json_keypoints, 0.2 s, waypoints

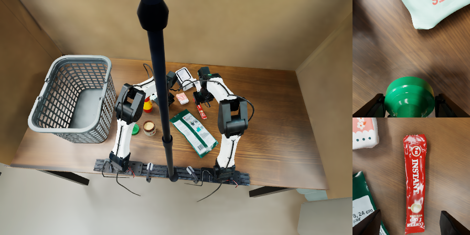R 397 -132 87, 16 7 -98, 43 -90 0, 55. L 368 72 41, 0 0 -100, 74 -67 0, 42. Camera -194 -28 988, 47 3 -88, 9 -100 2
{"right": {"points": [378.3, -141.4, 205.6, 381.0, -98.5, 87.4, 413.4, -166.4, 87.4]}, "left": {"points": [368.5, 72.3, 160.6, 391.5, 51.7, 40.6, 345.5, 92.9, 40.7]}}

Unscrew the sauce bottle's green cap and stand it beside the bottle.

{"right": {"points": [383.5, -143.8, 203.4, 386.0, -101.6, 85.0, 419.3, -169.2, 85.6]}, "left": {"points": [365.6, 73.1, 138.9, 380.5, 57.3, 18.3, 345.1, 90.8, 19.4]}}
